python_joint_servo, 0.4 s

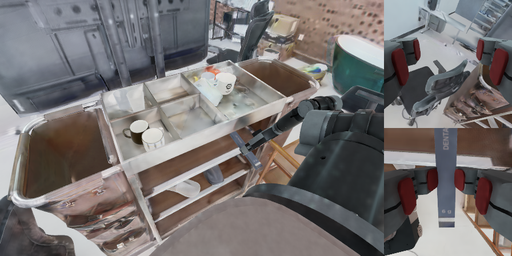R joints 63 -40 -46 -90 59 77 -14, 271 -667 210, 37 -10 -92, -25 -97 1, 27. L joints 0 -45 -51 -122 56 -62 158, 342 496 710, 94 0 -35, 12 -94 33, 106. Torso joints 184. Base. Head -45 45. Camera 57 -56 952, 50 -50 -71, -71 -71 1
right.servo_j([1.101, -0.701, -0.803, -1.579, 1.028, 1.337, -0.243])
right.gripper.move(0.027)
left.servo_j([-0.003, -0.785, -0.897, -2.128, 0.982, -1.085, 2.754])
left.gripper.move(0.106)
torso.move(0.184)
base.move(0.000, 0.000, 0.000)
head.move(-0.786, 0.785)

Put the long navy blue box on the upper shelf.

right.servo_j([1.173, -0.809, -0.907, -1.460, 0.993, 1.063, -0.359])
